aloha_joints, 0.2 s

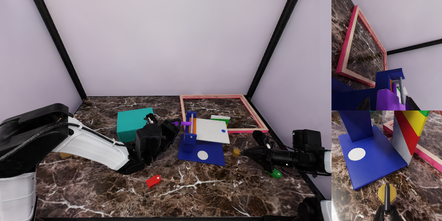R joints -11 69 15 -3 -53 -51, 244 -326 68, 53 68 -51, 79 -62 -1, 6. L joints -63 117 58 53 -29 -77, 320 -39 157, 83 -55 -12, -5 -28 96, 42. Camera -89 1 581, 76 1 -65, 0 -100 -1
[-1.098, 2.048, 1.008, 0.919, -0.507, -1.349, 0.46, -0.196, 1.210, 0.266, -0.053, -0.920, -0.885, 0.06]

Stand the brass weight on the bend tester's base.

[-1.098, 2.048, 1.008, 0.919, -0.507, -1.349, 0.46, -0.203, 1.297, 0.223, 0.072, -0.877, -0.870, 0.00]
